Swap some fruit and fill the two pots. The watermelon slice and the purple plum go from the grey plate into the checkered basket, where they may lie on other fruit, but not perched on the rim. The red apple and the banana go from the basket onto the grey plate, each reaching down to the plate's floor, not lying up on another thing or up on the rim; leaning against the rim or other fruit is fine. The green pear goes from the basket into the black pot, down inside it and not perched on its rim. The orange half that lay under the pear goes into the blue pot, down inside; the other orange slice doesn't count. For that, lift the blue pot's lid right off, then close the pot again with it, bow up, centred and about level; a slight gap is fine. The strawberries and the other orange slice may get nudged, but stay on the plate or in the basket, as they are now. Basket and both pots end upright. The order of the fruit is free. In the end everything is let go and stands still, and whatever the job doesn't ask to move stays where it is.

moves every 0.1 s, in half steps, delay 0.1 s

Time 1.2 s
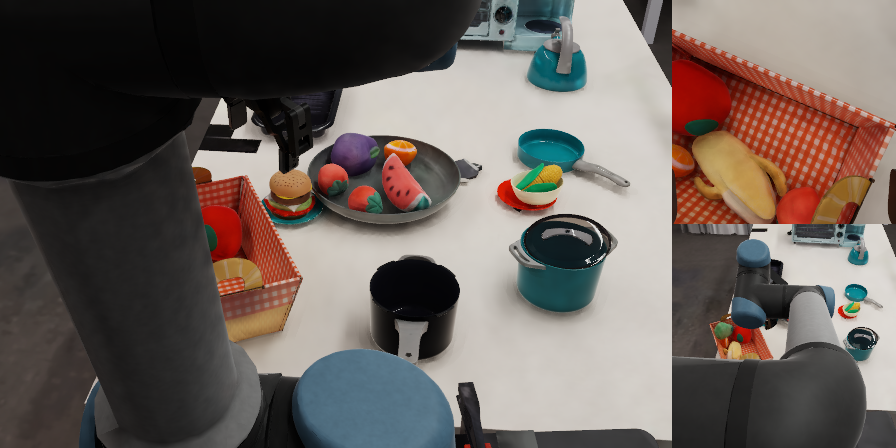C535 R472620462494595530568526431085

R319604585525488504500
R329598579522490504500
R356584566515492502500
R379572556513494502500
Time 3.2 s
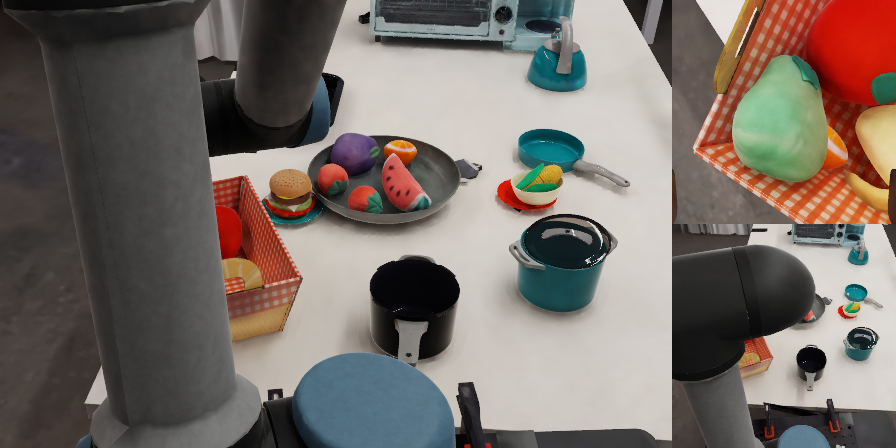C535 R440643480492590543572535440085

R489596547503500495500
R490588543
R492578539
R494564532
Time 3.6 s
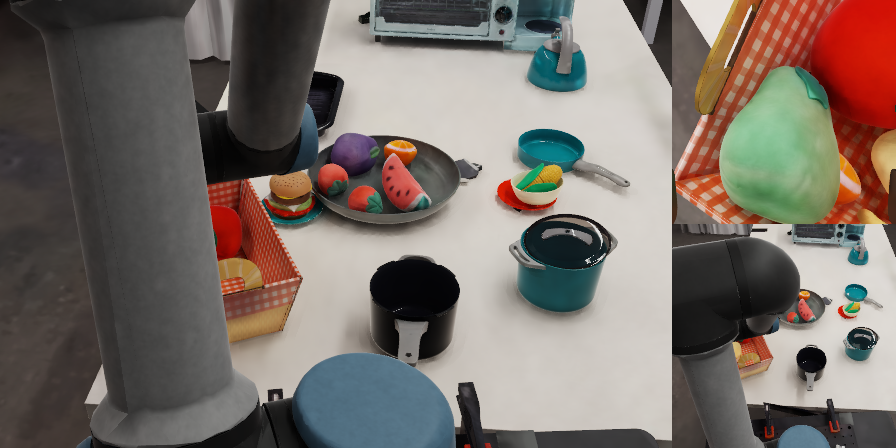C535 R438654485494590544573534440085

R497552527
R497536518
R501522513
R501512507
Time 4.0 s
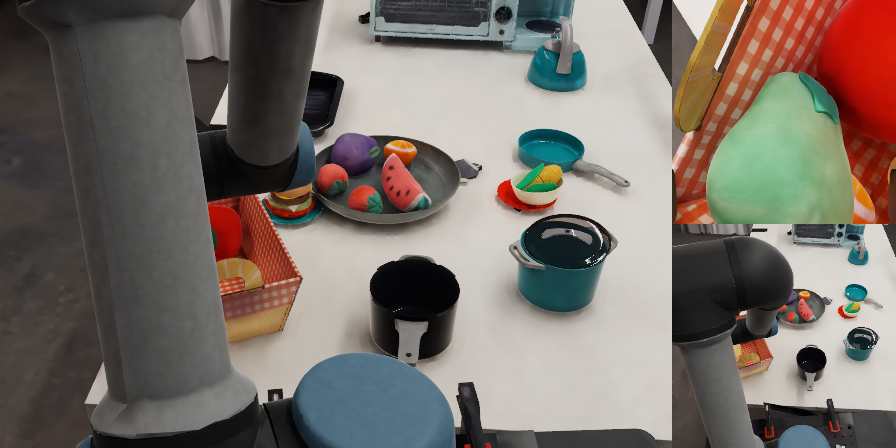C535 R438660488494590544573534440085

R501506504
R501502504
hold
hold
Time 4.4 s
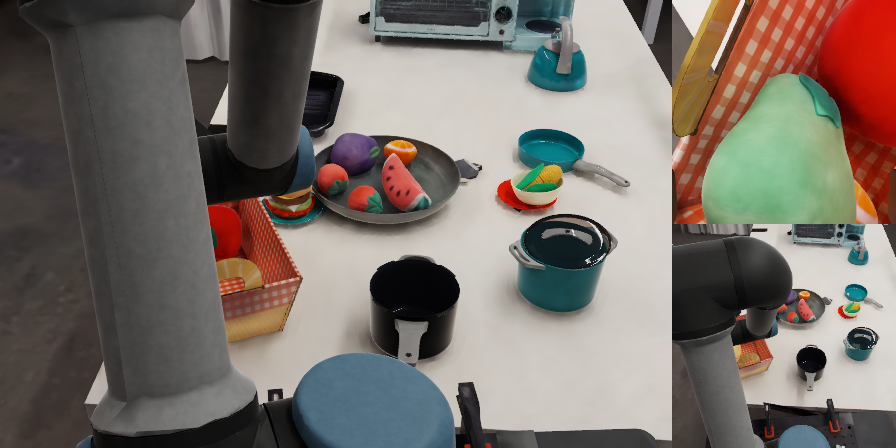C535 R438661488494590544573534441085

R501500501500502500460
R500500500500502500460
R500500500500502500460
hold
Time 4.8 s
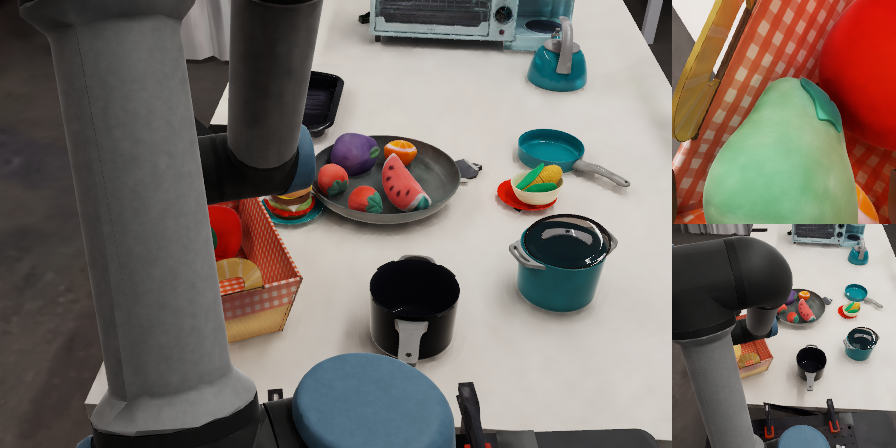C535 R438661489494590544572534440074

R500500497500500500460
R500502497500500500460
R500502497500500500460
R500502497500500500460
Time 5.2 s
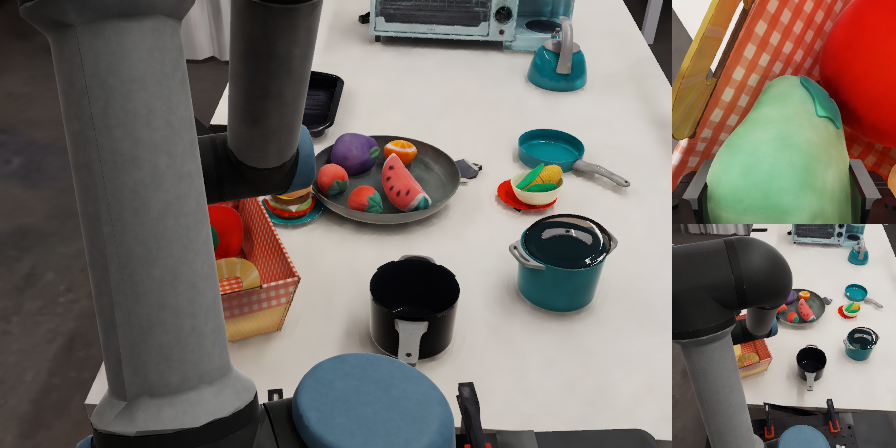C535 R438661489494589544572534440048

R503490497500500500460
R506478498
R510458496
R516440497
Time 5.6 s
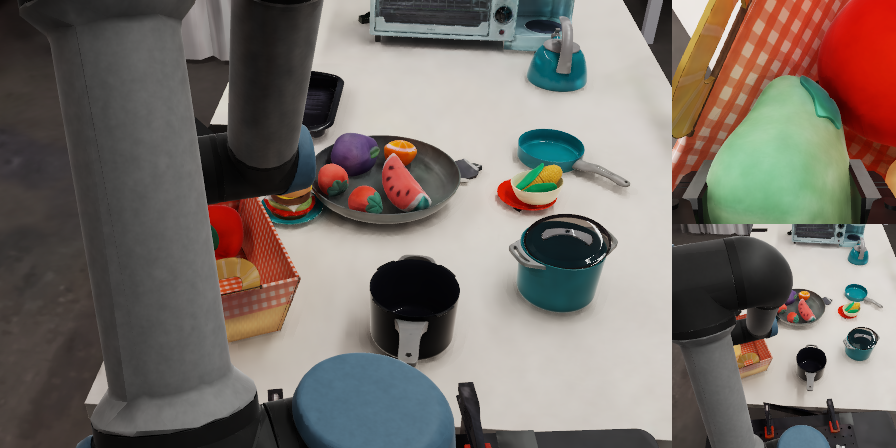C535 R438660488494590544572534440048

R523418496
R529402493
R548388487
R562380480497500500490
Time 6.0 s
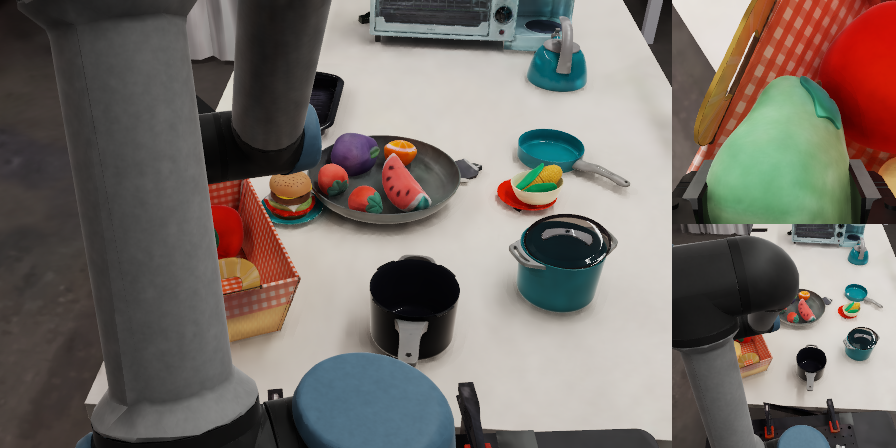C535 R441650488494590544572534440048

R596392463492498499490
R625408448487498498490
R656442431479496497490
R679472419473496497490
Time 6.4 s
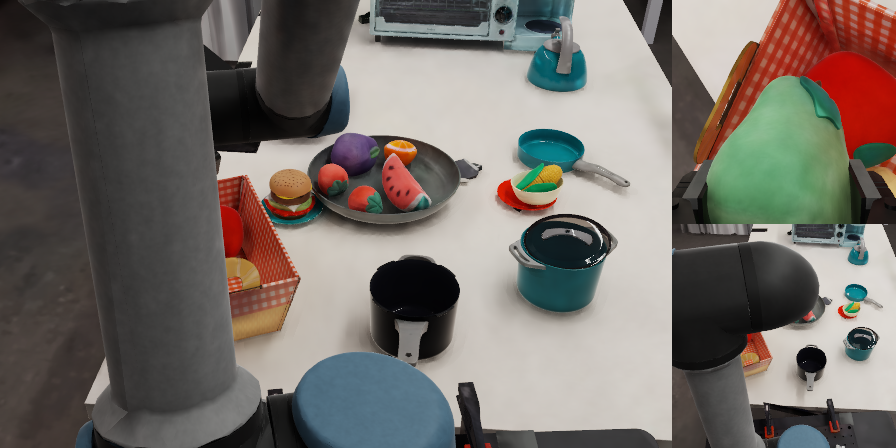C535 R453638483495591541573531439048

R692496410466496495490
R703510403463496495490
R706518400461496495490
R706522398458494495490
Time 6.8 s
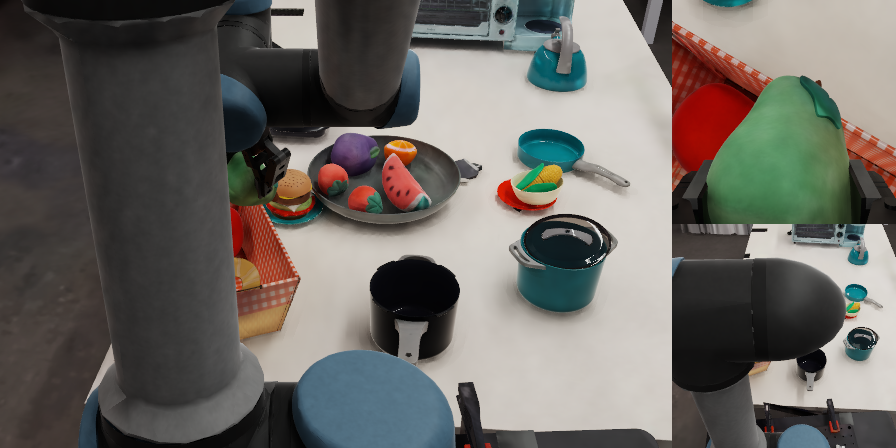C535 R477638473497596527574521436048

R707524396458494495490
R707526396459494496490
R697524403465496496490
R685522408470496497490
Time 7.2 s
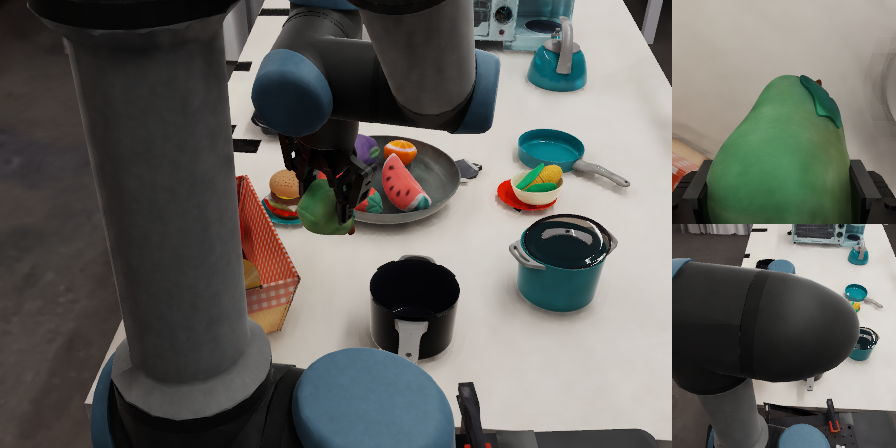C535 R502642461499599510576507436048

R656518423479498497490
R631514434485498498490
R591510454492498499490
R557504471
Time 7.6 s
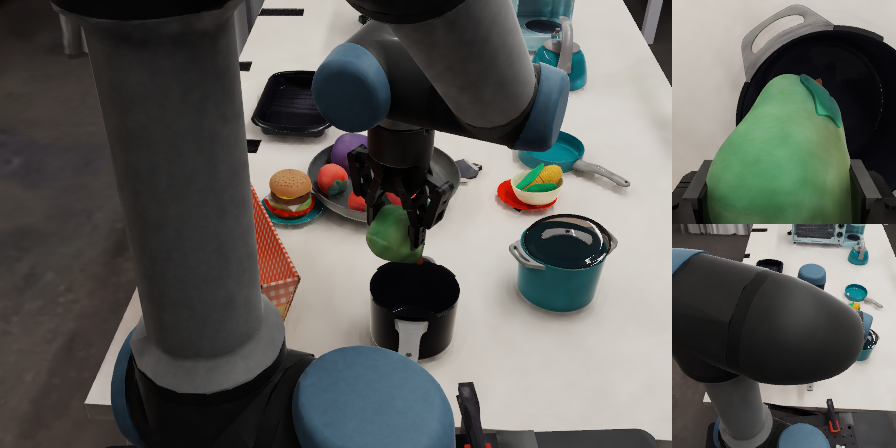C535 R521644452500600501577501436048

R531502483
R516500491
R506498495
R503498497
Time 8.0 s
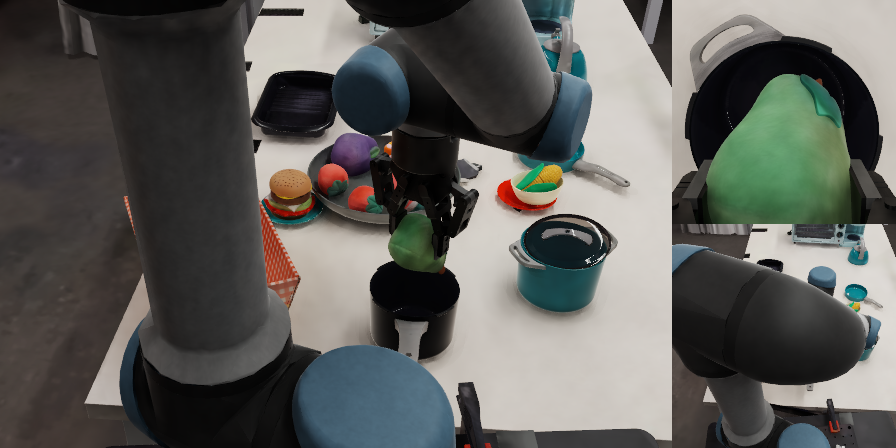C535 R524645450499600500577501436048

hold
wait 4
R499524501
R497548503
R497574503
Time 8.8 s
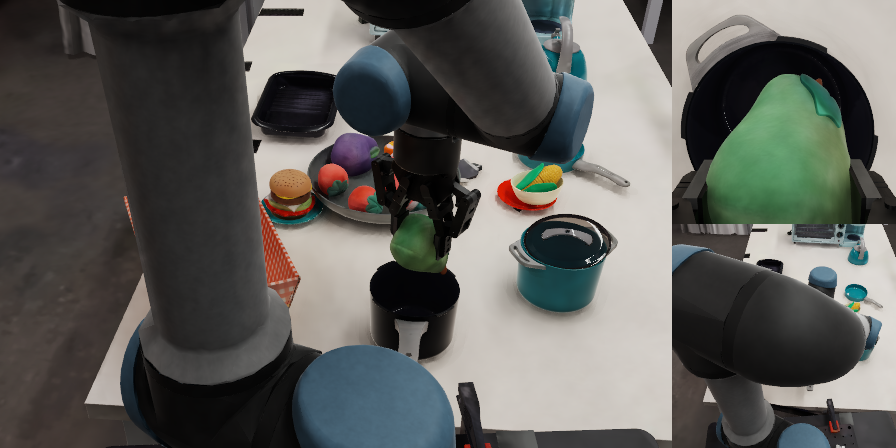C535 R524646450499600500577501436048

R497592503
R496596501
R497594500
R497580500
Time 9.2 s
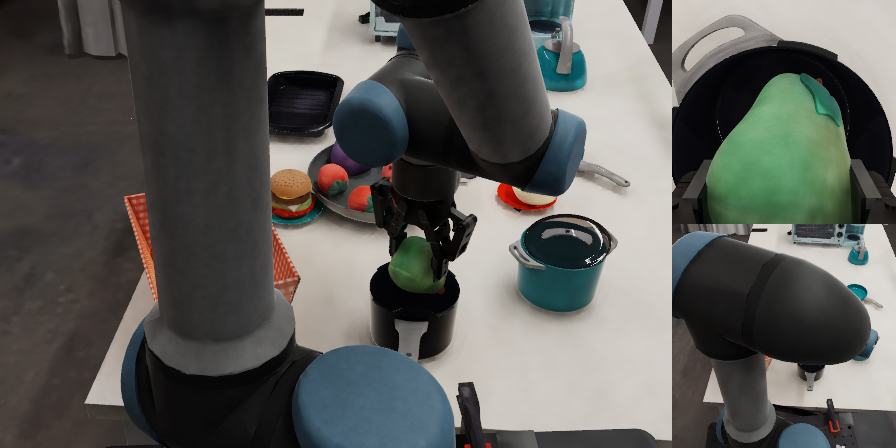C535 R524656450499600500577501436048

R497568500
R497548500499500499515
R497532500499500499515
R499520501500500500515
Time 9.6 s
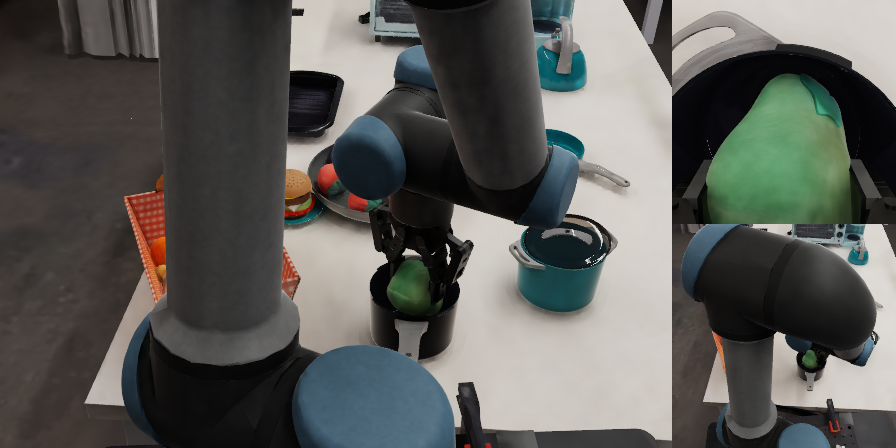C535 R524663450500600500577500436048

R499512501500500500515
R500508500499502501514
R500504500
hold
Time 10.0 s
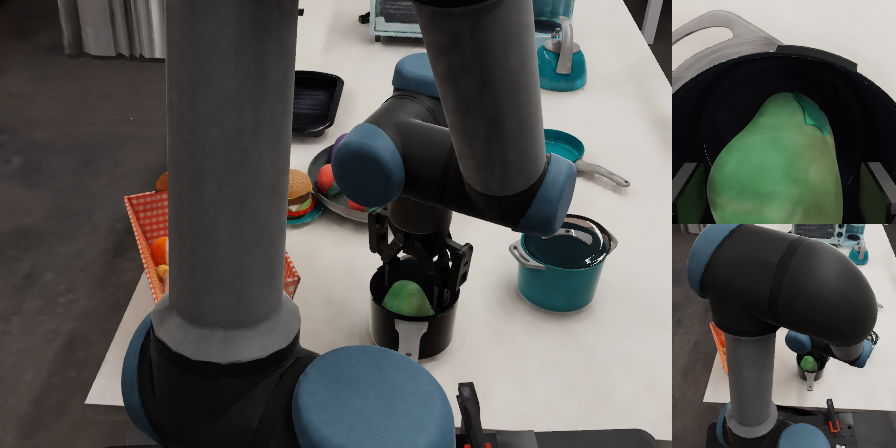C535 R524665450500600500577500436063

hold
hold
R501488501
R501478501
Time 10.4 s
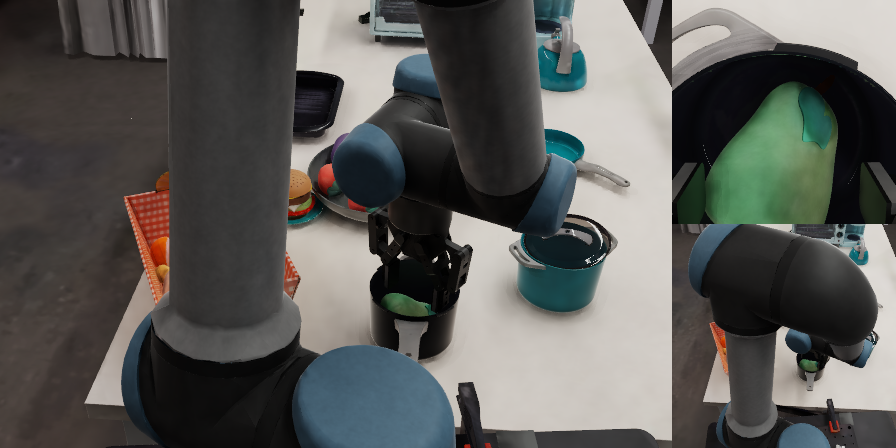C535 R524665450499600499577500436063

R505462503
R507448505
R519432510501510499484
R528422513501520499484
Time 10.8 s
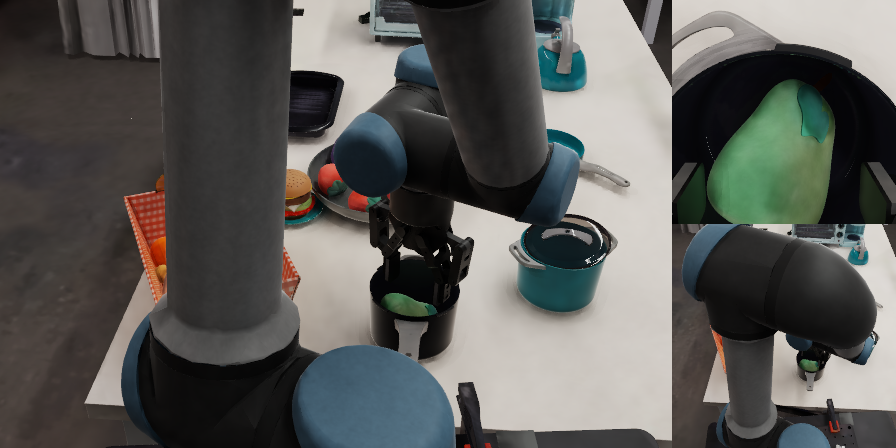C535 R524661450499600499576500435063

R550416523501538499484
R568414528501554499490
R588422536501572499494
R604430544501584499500
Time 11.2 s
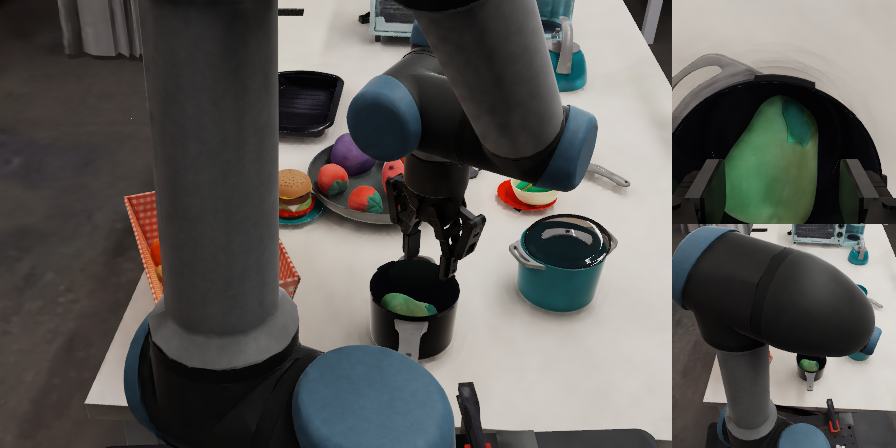C535 R530651453499600499564500424047

R612440548501594499500
R617450551501600499500
R619456550500602500500
R622462550500604500500
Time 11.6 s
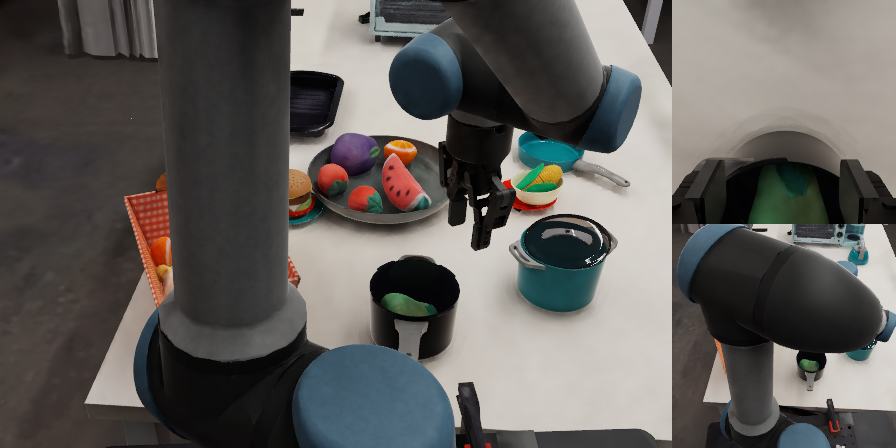C535 R544644459499600500530500405047

R625462550500604500500
R627462553500604500500
R631462555500598500500
R634462555500592500500
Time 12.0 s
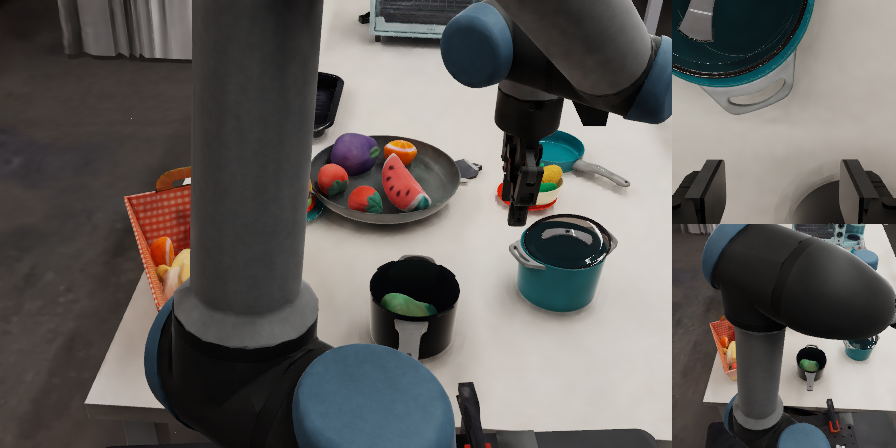C535 R559640466499600500487500401047

R622466550500572500500
R609470545500552500500
R576478531500532500500
R550486520500518500500
